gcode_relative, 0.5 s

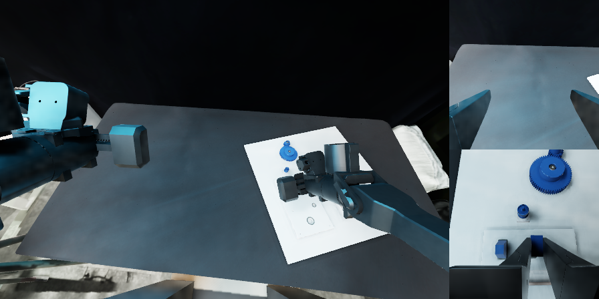R 384 -188 43, 53 15 -84, 27 -96 0, 9. L 352 243 282, 77 -2 -64, -2 -100 0, 85. Camera 159 27 541, 54 3 -84, 4 -100 0

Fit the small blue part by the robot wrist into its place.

T1 G91 G1 X2.1 Y0.4 Z5.9 A0.0 B-0.3 C0.0 S1.9
T2 G91 G1 X0.0 Y0.0 Z0.0 A0.0 B0.0 C0.0 S86.0
